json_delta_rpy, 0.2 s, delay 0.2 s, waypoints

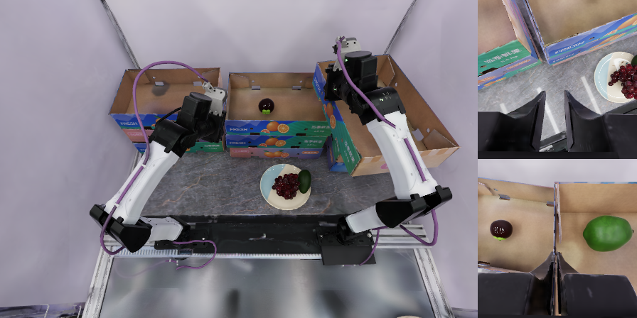R 387 -213 396, 89 8 -44, 9 -100 1, 3. L 290 142 316, 70 -32 -64, -41 -91 0, 25. Camera -180 47 955, 49 3 -87, -1 -100 -5

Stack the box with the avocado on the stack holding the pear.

{"right": {"position": {"x": 69.6, "y": -40.7, "z": 0.0}, "rotation": {"roll": 0.8, "pitch": -2.8, "yaw": 0.6}, "grip": 0.00}, "left": {"position": {"x": 70.0, "y": -0.7, "z": 10.0}, "rotation": {"roll": -1.7, "pitch": -2.0, "yaw": 2.6}}}
